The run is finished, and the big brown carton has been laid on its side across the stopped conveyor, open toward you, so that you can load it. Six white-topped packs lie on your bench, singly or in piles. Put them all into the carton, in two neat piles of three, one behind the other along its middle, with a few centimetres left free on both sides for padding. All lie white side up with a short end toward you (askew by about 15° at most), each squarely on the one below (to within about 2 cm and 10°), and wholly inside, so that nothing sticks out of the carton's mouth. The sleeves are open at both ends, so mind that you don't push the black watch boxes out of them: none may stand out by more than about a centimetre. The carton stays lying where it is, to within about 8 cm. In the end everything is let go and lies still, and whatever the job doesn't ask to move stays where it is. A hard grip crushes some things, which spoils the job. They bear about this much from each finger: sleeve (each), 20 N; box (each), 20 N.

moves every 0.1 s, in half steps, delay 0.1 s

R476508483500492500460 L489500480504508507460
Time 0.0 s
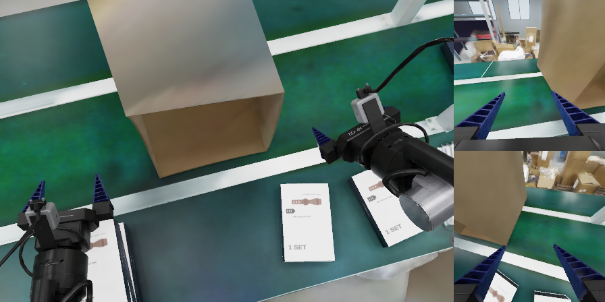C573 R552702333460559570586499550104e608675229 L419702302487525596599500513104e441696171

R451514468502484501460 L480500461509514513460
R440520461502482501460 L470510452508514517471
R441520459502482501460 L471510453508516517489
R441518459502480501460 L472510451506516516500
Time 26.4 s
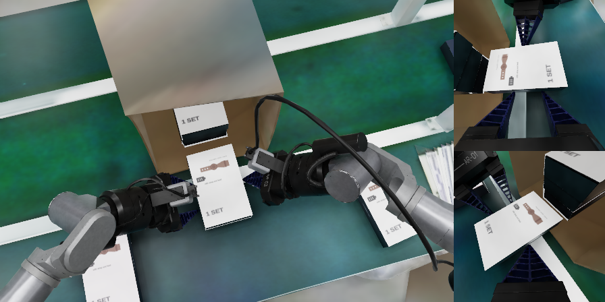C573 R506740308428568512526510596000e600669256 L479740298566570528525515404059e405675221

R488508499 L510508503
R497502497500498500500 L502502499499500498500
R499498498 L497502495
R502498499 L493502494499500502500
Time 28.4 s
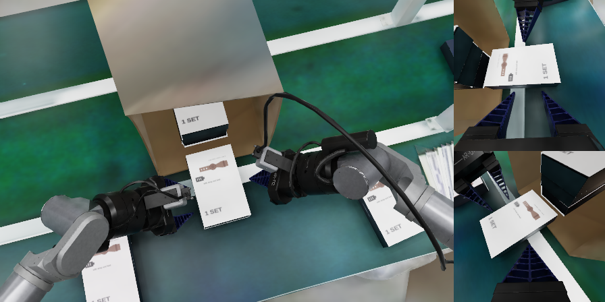C573 R511737308428569512526511596000e603666255 L476737295566570528526514404059e403673219

R560468485493504494500 L537466479
R552480491493504496500 L534480482
R555490496493506494500 L535490487
R565498497489506493500 L542496489
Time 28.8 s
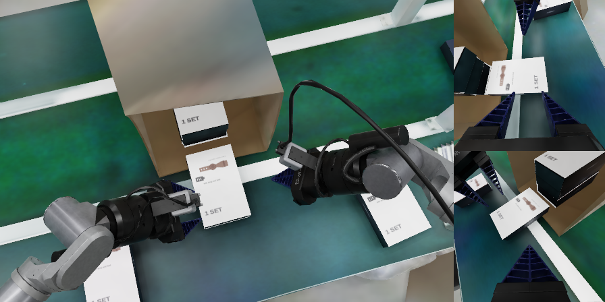C573 R523730306431572511530514594000e611657252 L482730292566570528526514404059e400671218

R571500499489508493500 L552496485501500498500
R545500504495506495500 L534496491
R546500500493504494500 L534498491
R561498498491506493500 L540500490
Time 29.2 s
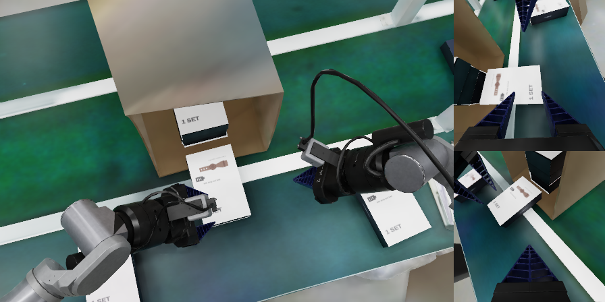C573 R535730305435575509534519592000e615651249 L489730290566570529526515405059e403673219

R576502502492510492500e515482483 L552498485
R546502500493506494500e508494488 L531498492
R545500502493506494500 L533498493500500500500
R560498502491506493500 L539498492
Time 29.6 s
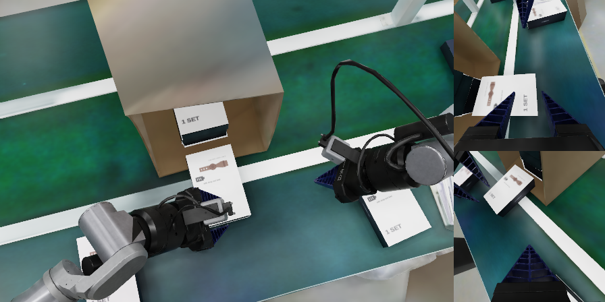C573 R546729305439579507539522589000e617648247 L496730288565570529527514405059e406676221

R576500502489508493500 L554494486
R548502501495506496500 L531498492
R548502501495506495500 L532498490
R561500498491508493500 L539498492500498500500
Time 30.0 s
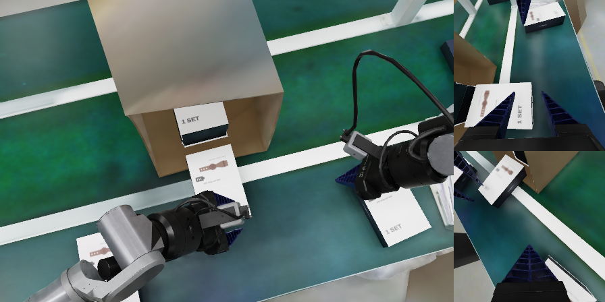C573 R558729305442581505544525586000e618644246 L503730286565570529527514405059e411679222

R574498502490510491500 L552496485
R545500502493506494500 L532498490
R545500502493504494500e501506498 L531498492
R560500500491506493500e501506498 L539498492
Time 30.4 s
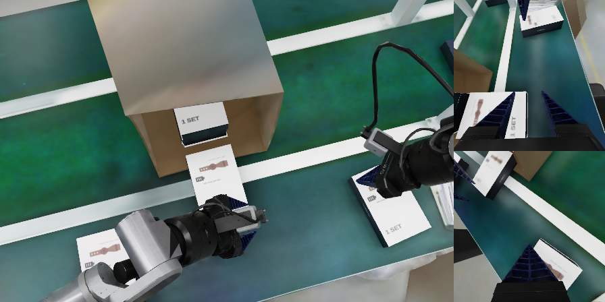C573 R570729304447585503549528582000e619642245 L511729284565570530528514405059e415681224

R574500504491510493500 L551498487
R546500500495506496500 L531500492
R545496502495506495500 L529496491
R561494498491506493500 L536494491
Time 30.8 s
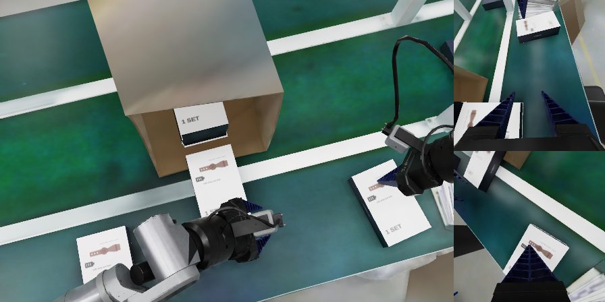C573 R581729304450587500554531579000e619642245 L518729282565570529527514405059e421684225

R575492500490508491500 L548490484500498500500
R544496500493506494500 L530494490e527512499
R542494499495506496500e497510503 L528492487
R551494495493506496500e495512505 L530494490
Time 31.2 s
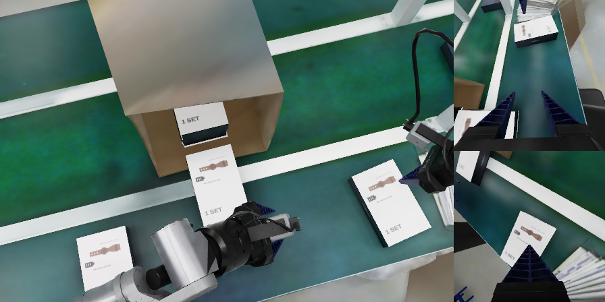C573 R593727304454589497558533574000e619641247 L525728280564570530529515405059e426686226

R549494501495506495500 L535490487
R539494502495504495500 L525492490
R532496498495504496500 L521492493
R525498499 L518494495
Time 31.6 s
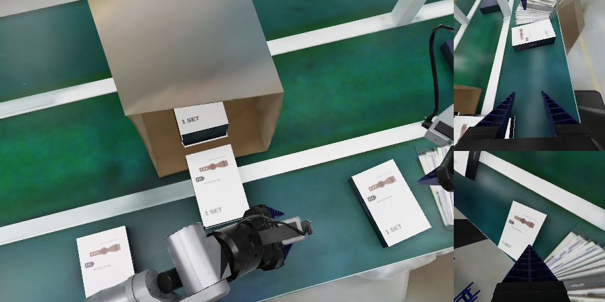C573 R602726303457590495562534571000e618642248 L530726279564570530529514405059e430687227

R519500497497502497500 L516496494
R517500498 L514496495
R513500499e495512505 L511496497e500490515
R513502499498502499500e495514503 L511498497e498488516
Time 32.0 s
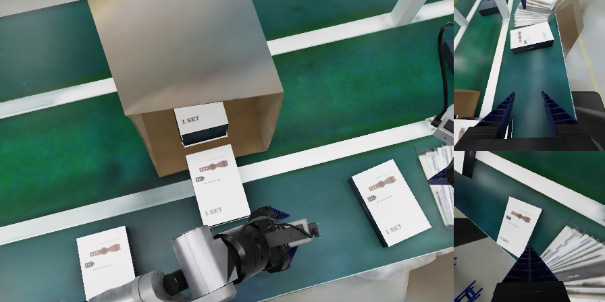C573 R606725303458591494563534570000e617642249 L533726278565570530529514405059e432687227

R510500501 L509500498
R512498501499502498500 L507500498
R508500500 L507498498
R504502499 L504498499
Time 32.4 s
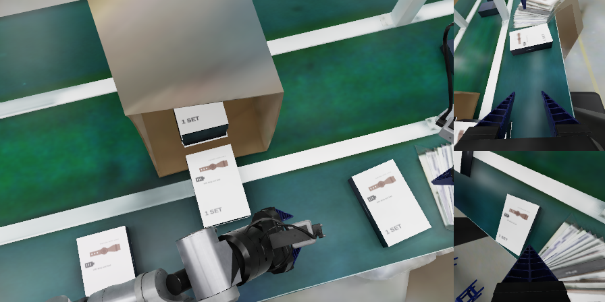C573 R608725303459591494564534569000e617643250 L534725277565570530529514405059e432686229

hold
hold
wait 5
R498530493
R497558487
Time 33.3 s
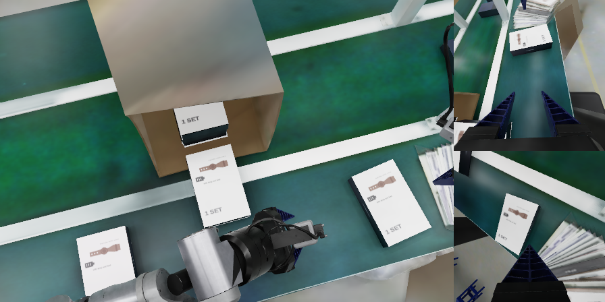C573 R609726303459591494564534569000e617644250 L534725277565570530529515405059e433686229

R497570481
R492564483
R486562484
R475540485 Le492490512
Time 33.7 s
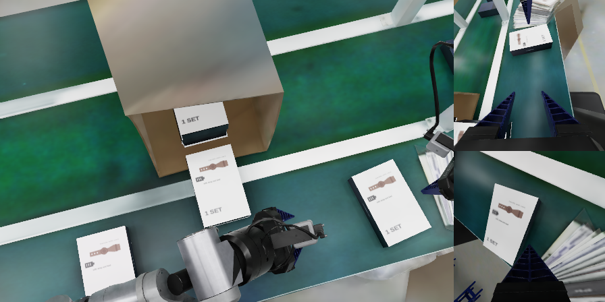C573 R608739300459591494564534569000e615650249 L534725277565570530529515405059e432686230

R469516485499500502500 Le490488514
R460502487500496506500e503514482 L498504501
R453498489499496510500e500518484 L500506500
R439500487501496513500 L501510498
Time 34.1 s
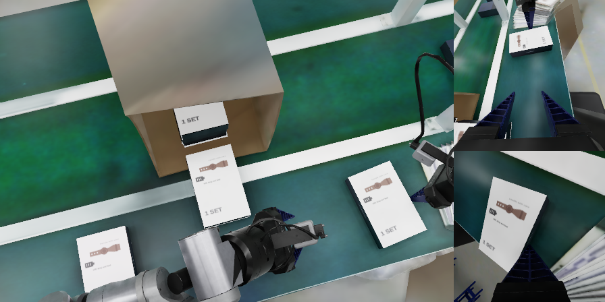C573 R603743297458591493563535569000e616653246 L535725277565570530528515405059e432685231

R434500484500494515500 L502514499
R430500483500494515500 L502516499
R430498483502494515500 L503516497
R430498483502494515500 L503518497e494494507
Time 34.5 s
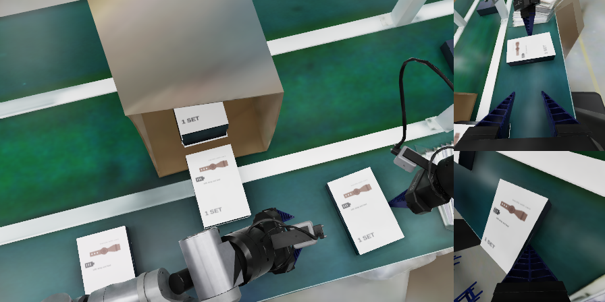C573 R588743293449586491556541572000e616656243 L535728277565570530529515405059e432685230

R436500484500494515500 L503516497e493492509
R457498490499496510500 L498510501
R465498492500498506500e494520490 L498508501
R465500492500498506500e493522488 L499508502
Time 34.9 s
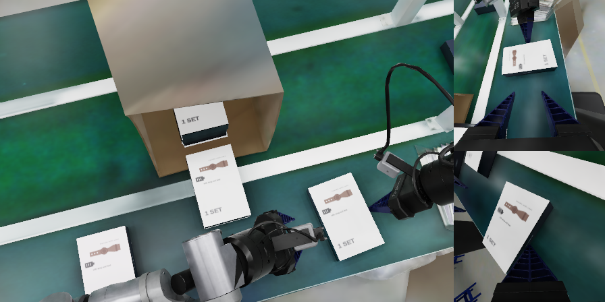C573 R578743291443581489550545574000e615658241 L536730276565570530528514405059e432685230

R465498492502498509500 L500510500
R474498495500498506500 L501508498
R479498494 L501506498
R486498498
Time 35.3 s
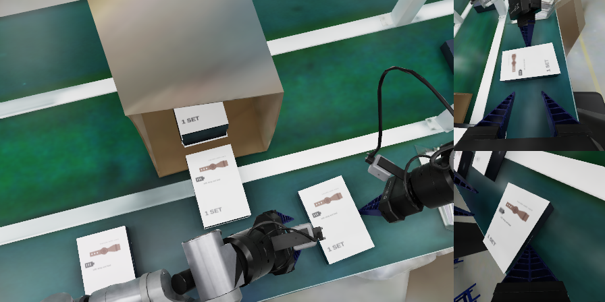C573 R572743289440579489547547575000e614661240 L535732277564570530529515405059e432685230

R488500497501498504500
R485500496 L501502498e493490511
R485500496 L501504498e492488512
R485498496499500504500 L498504501
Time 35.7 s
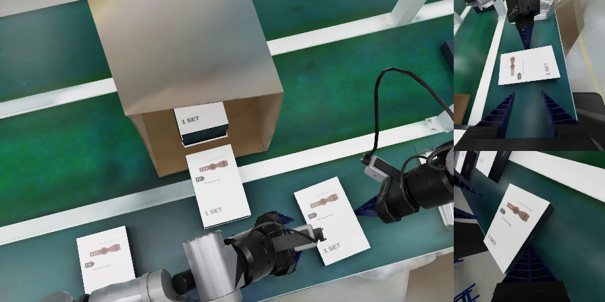C573 R570743289439578488546547575000e614662239 L536732276565570530528514405059e431685231

R485500494e493516494 L500504500
R489500495e493514494
R494498500
hold
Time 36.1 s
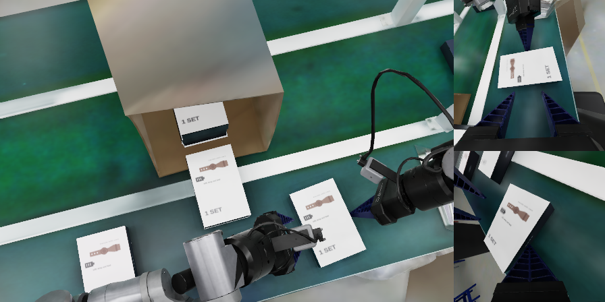C573 R567743288437577488545548575000e613664239 L536733276565570530528515405059e431684231

hold
hold
hold
hold
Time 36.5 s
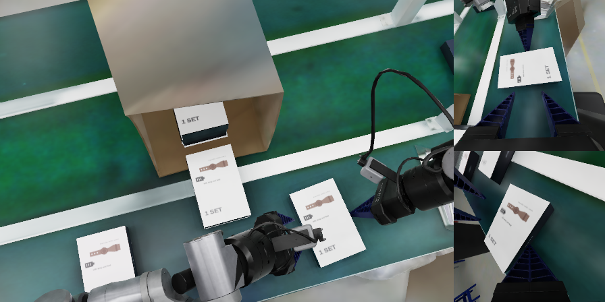C573 R567743288437577488545548575000e613664239 L536733276565570530528514405059e431685231

R499500502502492501500 L505528495500492500500
R501500502502486501500 L513556489498486499500
R501500504500490500500 L515552477496492499500
R498502501 L519530493
R493502496 L526518505
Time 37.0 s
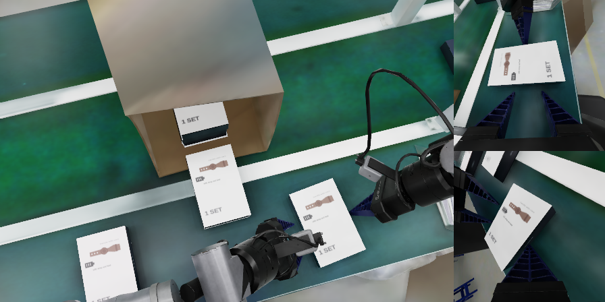C573 R567743289438577484540548578000e612664241 L537741275563570534534515407059e434688227

R491500493499498502500 L526504505
R489498495 L520494503501500498500
R491496495 L516488500
R489494495e495510495 L515484500
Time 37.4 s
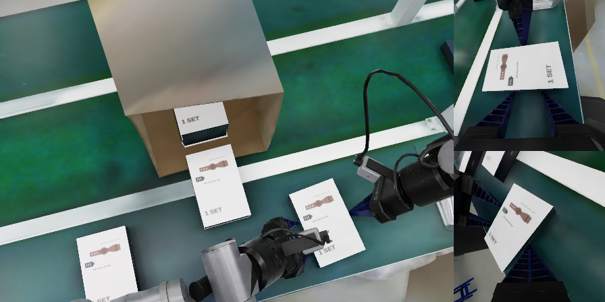C573 R566743289438577484539548579000e612664241 L540743276562571534535514407059e438689227

R489476495e500504494 L513468499e495488517
R489462495 L513452499502502494500e492484523
R491462495 L515448500504504495500
R491468495 L513456499
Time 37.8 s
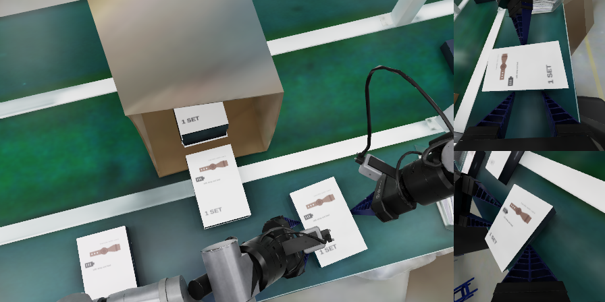C573 R566739289439577484540547579000e613664240 L540740276562571534535514407059e437687230

R491482495 L515470500
R489492495 L513480499
R489496495 L513484499
R491496495 L513484499
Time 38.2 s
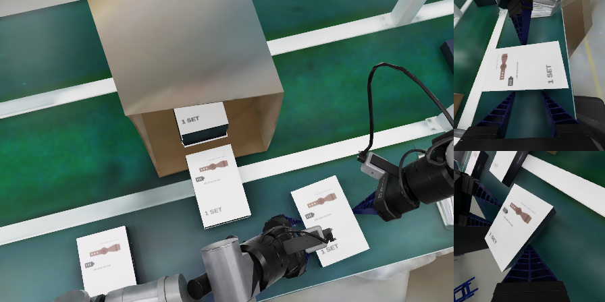C573 R566736289439577484540547579000e614662239 L540736276562571534535514407059e436686231

R491496495 L513484499
R491496495 L513484499
R491496495 L513484499
R491496495 L513486499
R464482488 L488472492
R439468481 L462458487
R454476485500496506500 L478466490
R453480489500496506500 L477468494504502495500
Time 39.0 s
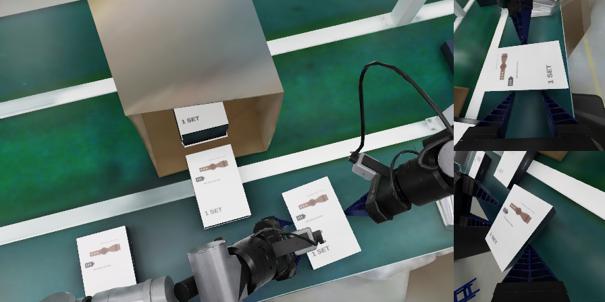C573 R561733287438577484540547579000e614662239 L534733275562571534535514407059e431685230

R435476488501498504500 L456464494502502494500
R448482492 L472472496
R450492501507496506500 L473480507503504497500
R433496509511498507500 L456484517503506497500
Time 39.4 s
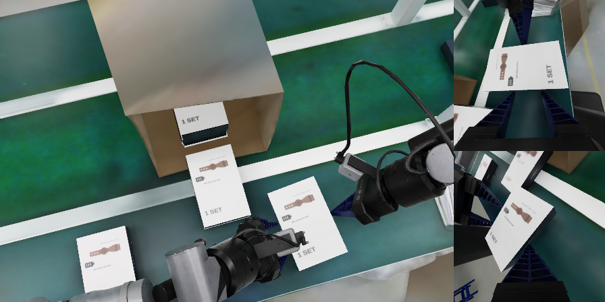C573 R552729287438577485539546580000e614663239 L526730274563570534534514407060e422682228

R430492512511496507500 L453484520503504497500e456482488
R435494511511496507500 L457484521504504495500e461482485
R428496513512496508500 L451486522502504494500
R428496511511496507500 L451490522
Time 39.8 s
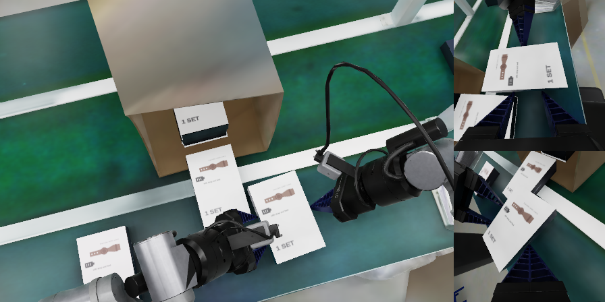C573 R540729290436576491537541584000e611667240 L514729278564570532532514406060e413677226

R430494514512496508500 L451488526503504497500
R425494515512496508500 L447488527501506496500
R428492513512496508500 L449490526
R427492515512496508500 L451492526502504499500e474476489
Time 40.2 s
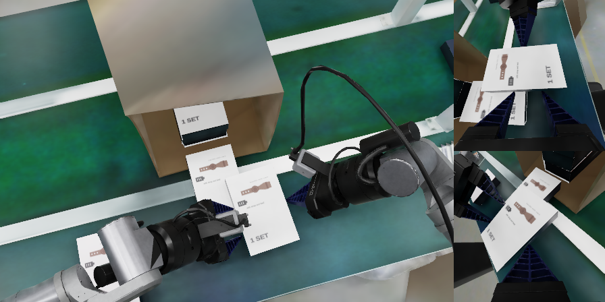C573 R528729294434575497534534588000e606671243 L501729283565570530530513405060e403670225

R425494515512496508500 L448490525502506499500e474476489
R428492513512496509500 L452492524
R431494518514494508500 L454492531
R430494527516494509500 L455492537501504496500
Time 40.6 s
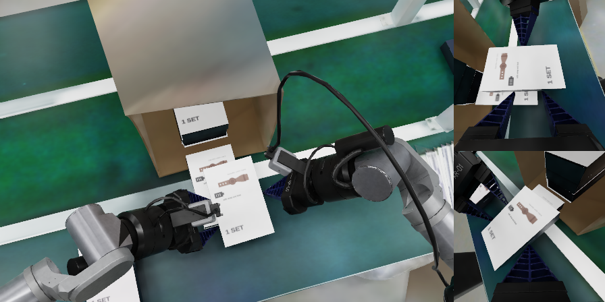C573 R517729298431573502532527591000e602675245 L490730287565570529527514405060e398665223

R444494522512494508500 L468492533
R459496528515494506500 L484494537
R468500535519492507500 L492494543
R474500528515492506500 L498494537
